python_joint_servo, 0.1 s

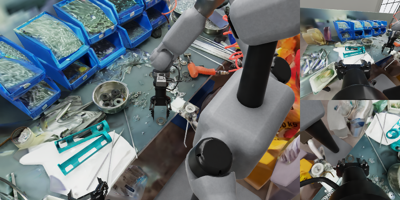R joints -117 -73 56 107 58 11 -35, 325 -31 12, -26 33 -91, 79 62 0, 57. L joints 136 -50 -109 -123 -57 31 49, 300 426 176, 74 -36 -57, -42 -91 3, 88. Camera -71 542 1016, 39 -49 -78, -78 -62 0
right.servo_j([-2.035, -1.269, 0.985, 1.870, 1.014, 0.188, -0.615])
right.gripper.move(0.057)
left.servo_j([2.375, -0.866, -1.906, -2.150, -0.987, 0.547, 0.856])
left.gripper.move(0.088)

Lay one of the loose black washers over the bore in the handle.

right.servo_j([-2.042, -1.270, 0.984, 1.870, 1.011, 0.188, -0.613])
